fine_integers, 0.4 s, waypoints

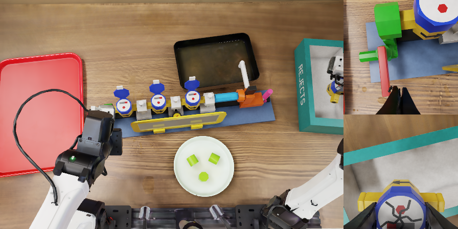R 359 -457 146, 18 17 -97, 94 -31 12, 44. L 231 212 101, 51 0 -86, 1 -100 0, 3. Camera 24 35 906, 31 0 -95, -1 -100 0
35875,-45680,14626,-24842,-18286,-3946,4400,23062,21157,10146,-30275,-157,-8373,292

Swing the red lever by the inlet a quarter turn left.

35655,-45604,11636,-24524,-17914,-3656,3272,23376,21269,7020,-30178,-137,-8354,296
